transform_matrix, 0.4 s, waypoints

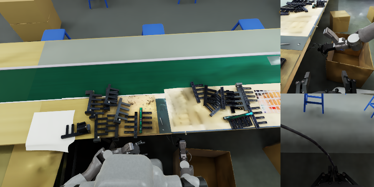R 335 -387 -184, 89 -11 -44, -7 -99 12, 2. L 236 -72 51, 14 -93 -34, -99 -15 0, 70. Camera 35 -49 1203, 48 -1 -87, -6 -100 -2
right matrix: 0.452 -0.066 0.890 0.335 0.081 -0.990 -0.115 -0.387 0.888 0.124 -0.442 -0.184; gripper: 0.002
left matrix: 0.050 -0.989 0.136 0.236 -0.336 -0.145 -0.930 -0.072 0.940 0.001 -0.340 0.051; gripper: 0.070

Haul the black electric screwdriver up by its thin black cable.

right matrix: 0.432 0.016 0.902 0.280 0.122 -0.992 -0.041 -0.386 0.893 0.128 -0.431 -0.069; gripper: 0.000
left matrix: 0.051 -0.989 0.136 0.237 -0.336 -0.146 -0.930 -0.075 0.940 0.002 -0.340 0.050
